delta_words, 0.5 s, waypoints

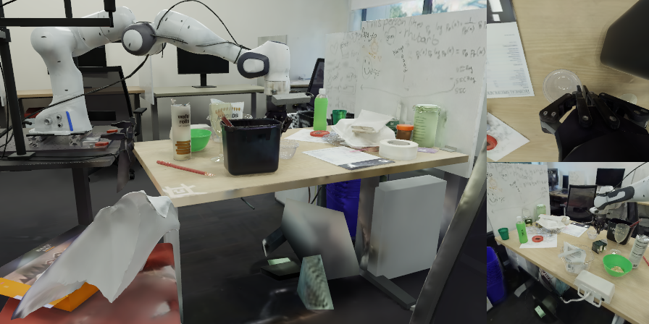R 117 312 1373, 0 100 0, -90 0 -43, 10. Camera 382, 0 27 96, 100 0 0

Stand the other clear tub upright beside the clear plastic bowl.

R right 0 tipaway 0 open 6
